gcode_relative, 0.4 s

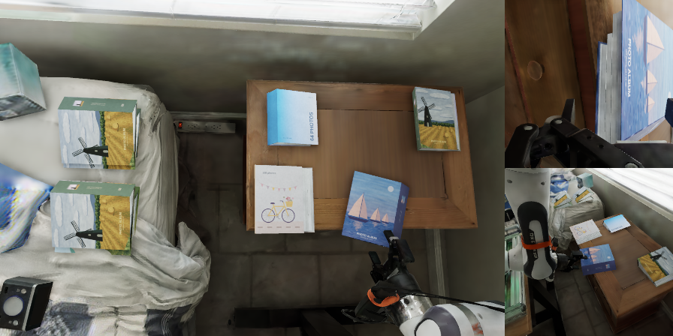R 356 -84 -11, 78 4 -62, 62 -16 77, 87. Camera 427 323 876, 15 -9 -98, -5 -100 8

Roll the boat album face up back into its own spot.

G91 G1 X30.3 Y0.7 Z-11.4 A-0.1 B-0.1 C-0.1 S87.2
